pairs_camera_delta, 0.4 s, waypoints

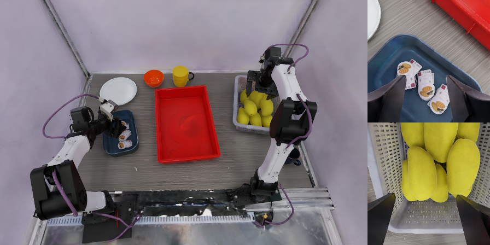R 349 -128 970, 6 17 98, 99 13 -8, 87. L -290 2 930, 51 -36 78, 80 52 -29, 58. Camera 923, 0 -52 -85

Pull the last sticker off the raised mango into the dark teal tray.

R: position x=+24 y=-20 z=-45 rotation rx=+12.2 ry=+1.9 rz=-0.9 grip=+1 | L: position x=+39 y=-17 z=-15 rotation rx=+3.9 ry=+9.3 rz=+4.2 grip=+1
